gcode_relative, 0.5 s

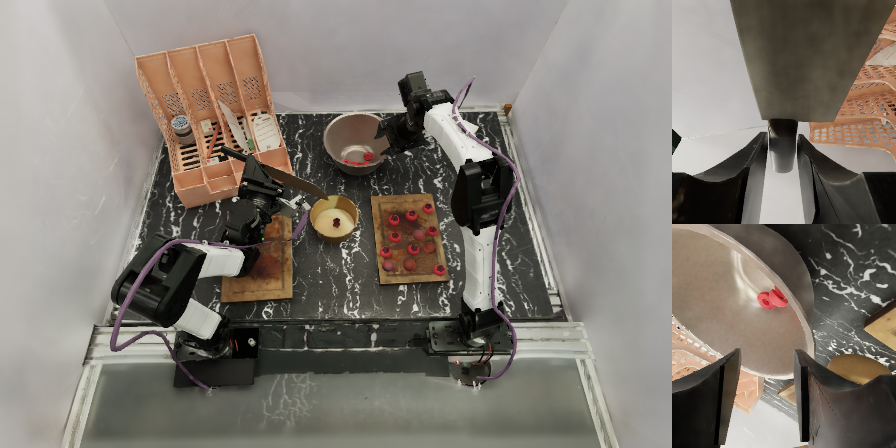R 498 -130 143, 39 18 -90, -84 -34 -43, 42. L 380 208 224, 99 -16 4, 9 30 -95, 22. Camera -203 23 971, 48 -1 -88, -4 -100 -1

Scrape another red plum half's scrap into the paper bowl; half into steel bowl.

T1 G91 G1 X-47.7 Y-48.6 Z-4.4 A-3.1 B6.4 C1.5 S42.9
T2 G91 G1 X0.0 Y0.0 Z0.0 A0.0 B0.0 C0.0 S0.0
